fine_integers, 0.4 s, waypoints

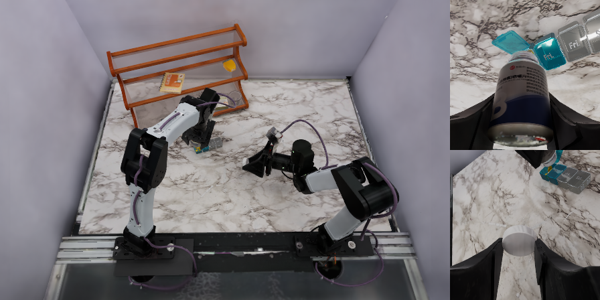R 270 -50 102, 33 93 -15, 83 -36 -42, 39. L 371 143 72, 24 9 -97, -25 -96 -15, 49. Camera -155 47 962, 49 -2 -87, -1 -100 1
27030,-5008,10189,-16990,-7161,-10675,3856,37085,14304,7177,-29696,4014,-3430,4929

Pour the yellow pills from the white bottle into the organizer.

26971,-5026,10168,-17005,-7142,-10660,2464,37274,14689,7500,-25930,13605,-2423,3528
